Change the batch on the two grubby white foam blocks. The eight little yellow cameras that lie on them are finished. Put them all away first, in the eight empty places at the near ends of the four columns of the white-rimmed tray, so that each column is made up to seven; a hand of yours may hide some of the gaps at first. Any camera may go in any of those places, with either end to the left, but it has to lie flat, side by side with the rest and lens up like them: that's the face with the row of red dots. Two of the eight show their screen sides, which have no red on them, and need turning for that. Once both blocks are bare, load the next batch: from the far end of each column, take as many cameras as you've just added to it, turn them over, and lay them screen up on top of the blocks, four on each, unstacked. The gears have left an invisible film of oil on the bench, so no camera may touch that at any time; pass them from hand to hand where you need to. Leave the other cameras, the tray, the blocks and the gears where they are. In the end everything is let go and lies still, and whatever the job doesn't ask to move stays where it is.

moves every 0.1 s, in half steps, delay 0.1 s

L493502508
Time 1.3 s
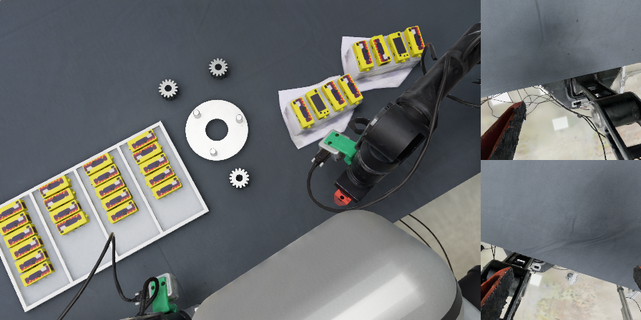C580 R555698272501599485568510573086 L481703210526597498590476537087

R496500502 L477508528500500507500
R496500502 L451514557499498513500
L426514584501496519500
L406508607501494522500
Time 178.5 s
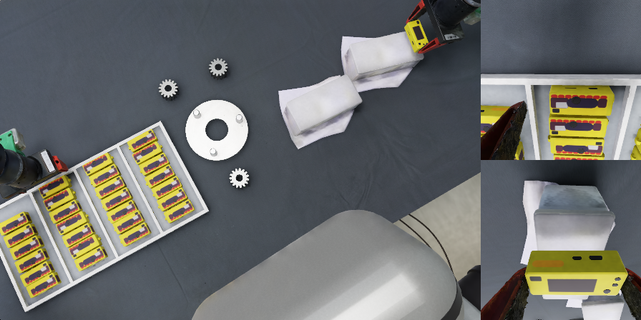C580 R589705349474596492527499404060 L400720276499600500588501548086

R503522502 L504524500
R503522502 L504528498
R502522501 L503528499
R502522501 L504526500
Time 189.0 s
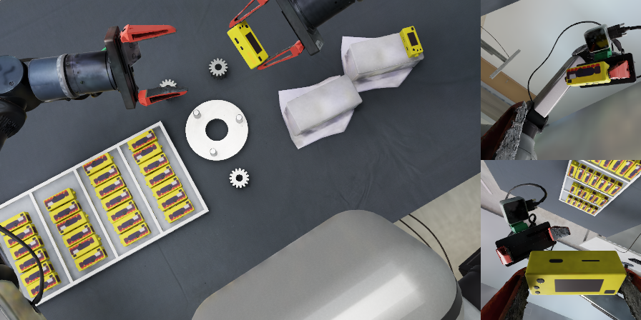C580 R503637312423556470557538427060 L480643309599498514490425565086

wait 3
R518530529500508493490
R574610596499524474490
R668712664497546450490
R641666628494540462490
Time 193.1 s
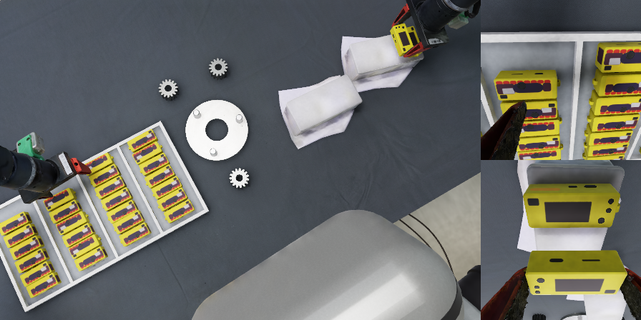C580 R582704347474596493527500404060 L413716273513599500586489550086

L453518477499502518500
L466514483499500513500
L482510487500500507500
L496508491
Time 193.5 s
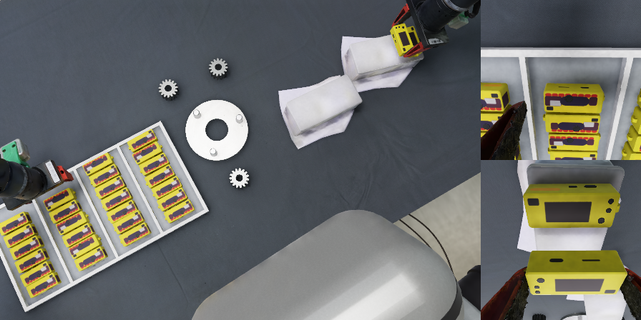C580 R582704347474596493527500404060 L404717271501600501587499549086

L501508494
L503508495
L503508495
L503508495
L504508498
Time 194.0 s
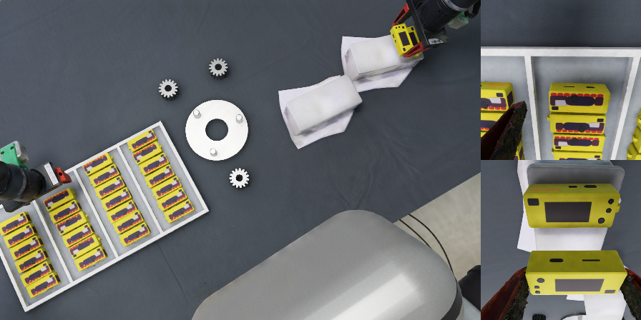C580 R582704347474596493527500404060 L403718270500600501587500550086

L503504499
hold
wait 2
R497506501 L503512499500502500500
R496512502 L504524498500504500500
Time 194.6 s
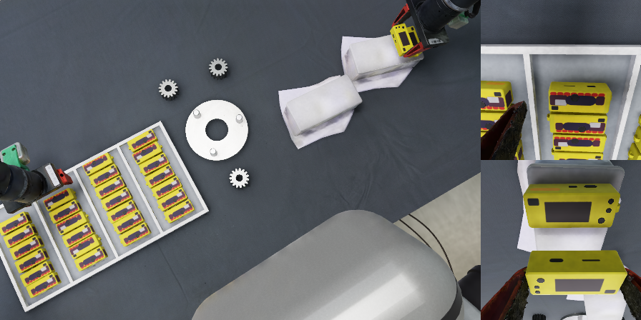C580 R582704347474596493527500404060 L404718269500600500587500550086

R495512501 L505522499
R499512502 L504518498
R502514501 L502516504
R502520501 L502520504
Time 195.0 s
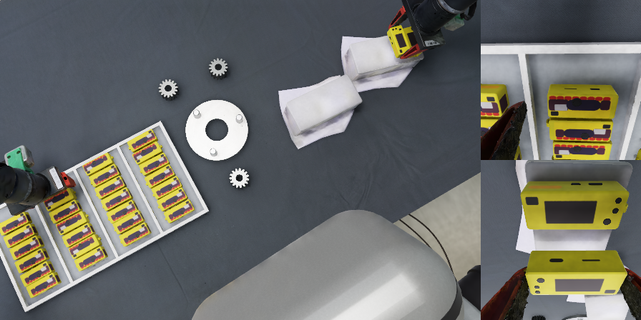C580 R581706347474596492527500404060 L404722268500600500588500548086

R502522501 L503524502
R500522500 L503522502
R502520501 L503522502
R502512501 L502514504500502500487
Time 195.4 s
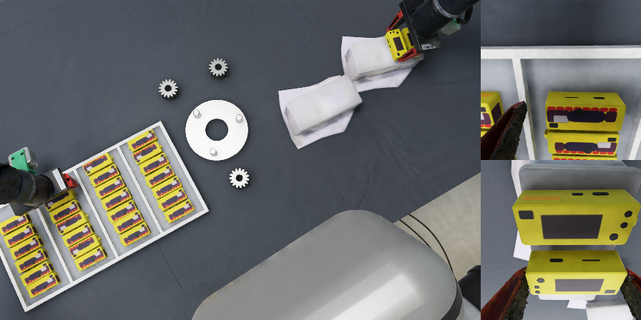C580 R581709347474596493527500404060 L404725268500600500588500548086

R501506503 L502506504500502500487
L502500504500500500492
L501500503
hold
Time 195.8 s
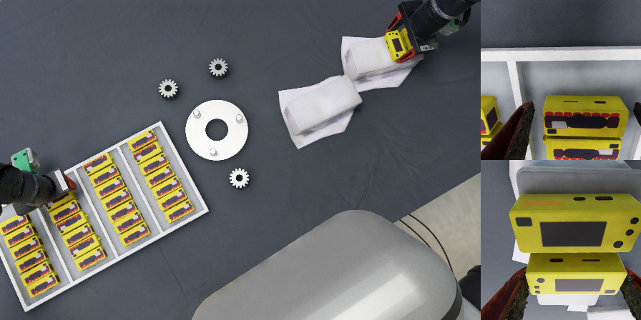C580 R581711347474596492527500404060 L404727268500600500588500548074

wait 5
R500502500 L499502502
R500506500 L499506502
R500504500500500500514 L502504501500500500473
R501502498500500500513 L503504499500500500473
R501500498500500500510 L503502499500500500484
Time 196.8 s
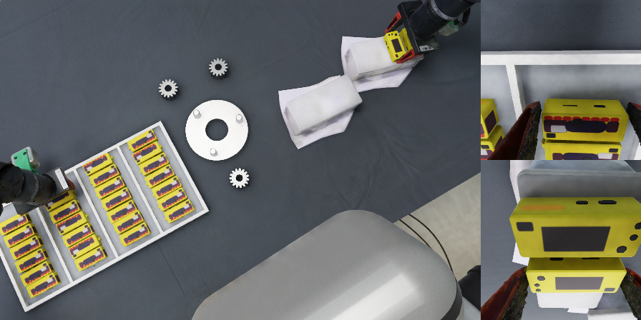C580 R581712347474596493527500404066 L404727269500600500588500548062

L503502499500502500488
L501502498500502500488
L501502498500500500488
R500492500 L500490500
R500484500 L499478502
R498472499 L497460505
R498462499 L494448506
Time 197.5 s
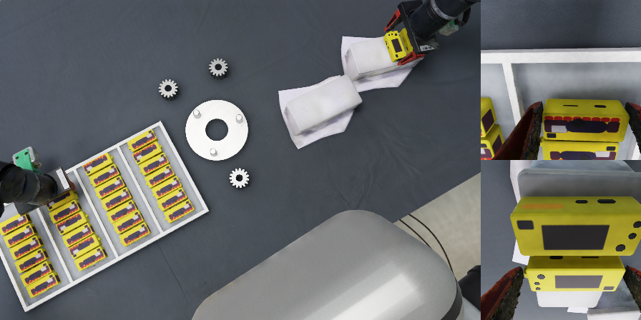C580 R581711347475596492527500404071 L405727269500600500588500548060

R485460494498496511500 L505440515502494489490
R470462487497494521500 L518444517500488479490
R448456479496490530515 L538438526501484470490
R433446473496488535515 L552432534503482467490
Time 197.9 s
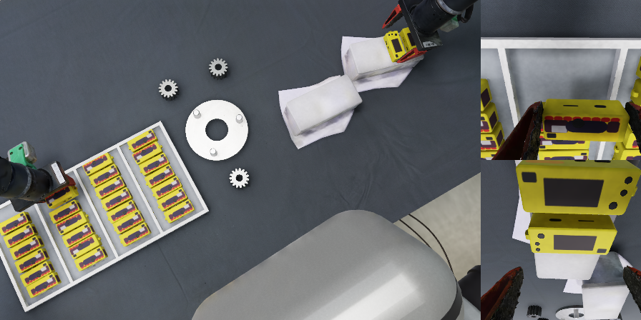C580 R577704345466594490531501405074 L409719270511599499585491552060

R425442470497486537509 L566426542504482465490
R425442470497488537500 L565424544502482464490
R425442470497488537500 L564426541502482464490
R426442469497486537500 L566426542502482464490
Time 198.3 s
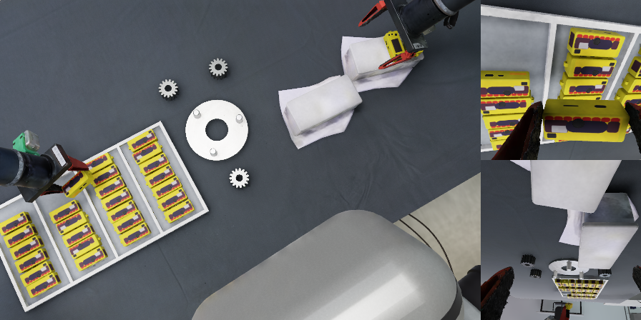C580 R562694339445582483539508408085 L422707276535594502573471562060

R426444469495486536500 L567426541502482464490
R424444468495486536500 L567426541502482464490
R418444466494486538500 L565426540502482464490
R419444465494486538500 L565428540502482464490
